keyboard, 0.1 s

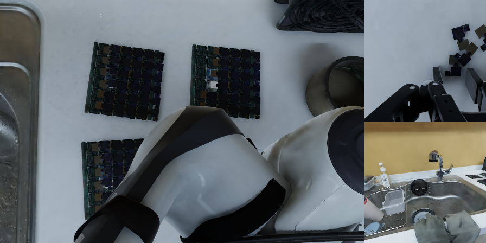R 182 686 62, 0 100 0, -52 0 85, 32. Camera 699, 12 97 23, 99 -12 0

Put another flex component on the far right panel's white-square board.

> x1
